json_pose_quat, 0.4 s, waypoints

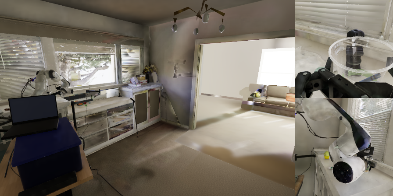R 623 -151 103, 71 69 -13, 70 -71 1, 88. Camera -2048 -81 601, 79 -56 -25, -58 -82 0
{"arm": {"position": [0.623, -0.151, 0.103], "rotation": [0.245, -0.696, -0.288, -0.611], "gripper": 0.088}}

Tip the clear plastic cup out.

{"arm": {"position": [0.624, -0.151, 0.106], "rotation": [0.247, -0.698, -0.283, -0.609]}}
